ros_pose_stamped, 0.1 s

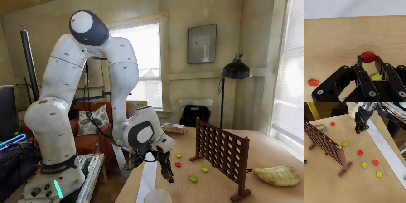R 452 -53 45, 29 -8 -95, 29 96 1, 31. Camera 309 -522 492, 16 97 -19, 98 -17 -5
pose: {position: {x: 0.4523, y: -0.0530, z: 0.0445}, orientation: {x: 0.143, y: 0.978, z: -0.019, w: 0.152}}
gripper: {position: 0.0307}

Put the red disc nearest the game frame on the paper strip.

pose: {position: {x: 0.3648, y: -0.0809, z: 0.0565}, orientation: {x: 0.178, y: 0.978, z: -0.017, w: 0.104}}
gripper: {position: 0.0000}
